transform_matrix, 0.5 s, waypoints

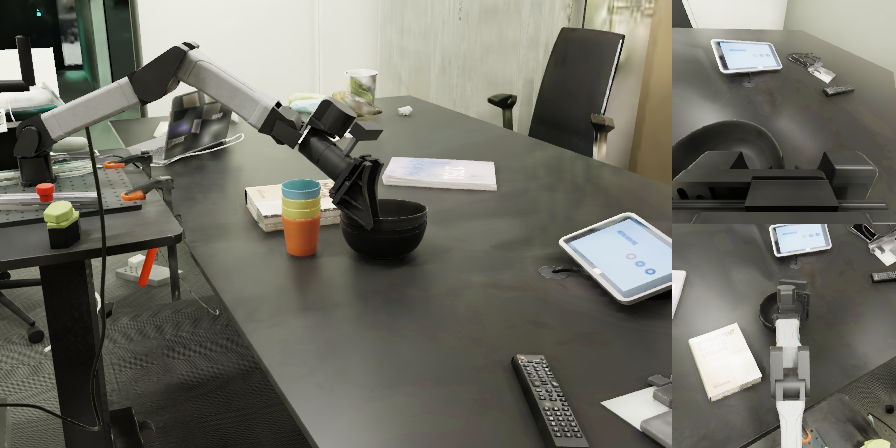R 609 -287 93, 59 -62 -51, -62 -76 21, 35. Camera 246 -1440 556, 23 90 -36, 97 -25 0
matrix: 0.516 -0.617 0.594 0.609 -0.188 -0.758 -0.625 -0.287 0.836 0.210 -0.507 0.093; gripper: 0.035

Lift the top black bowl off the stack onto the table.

matrix: 0.518 -0.617 0.593 0.609 -0.188 -0.758 -0.625 -0.287 0.835 0.212 -0.509 0.094; gripper: 0.000
